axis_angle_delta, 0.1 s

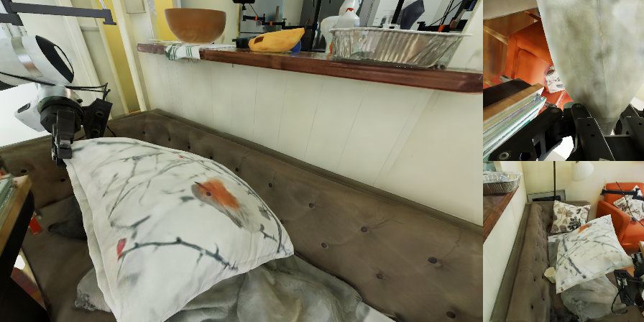R 244 47 421, 0 -95 -30, 45 -27 85, 22. Camera 378 -449 660, 45 70 -55, 85 -52 3

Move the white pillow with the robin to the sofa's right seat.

position: 2.2 -3.1 0.0; rotation: 0.61 0.15 0.78 2.6; gripper: 0.0
